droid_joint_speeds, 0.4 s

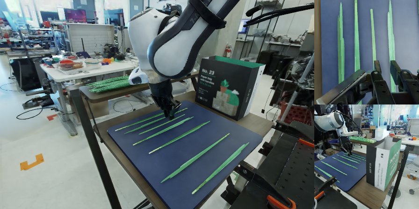R joints 13 52 -2 -91 -26 134 -57, 649 77 56, -3 -36 -93, -100 1 3, 23. Camera 290 437 361, 68 -57 -46, -62 -78 4

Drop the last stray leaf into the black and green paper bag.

[0.00, 0.06, -0.01, 0.03, -0.01, 0.04, 0.02, 0.74]
